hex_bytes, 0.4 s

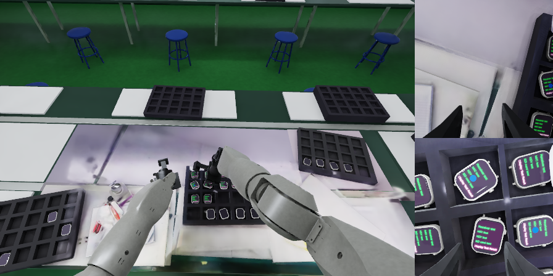R 13 927 466, -31 95 -7, 12 11 99, 42. L -171 866 417, -11 93 36, 96 0 28, 39. Base. Camera 976, 0 78 62, 100 -1 0

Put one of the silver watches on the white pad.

76B83984A7F57FC80D8517FE81B80E7F58008078DE800800800
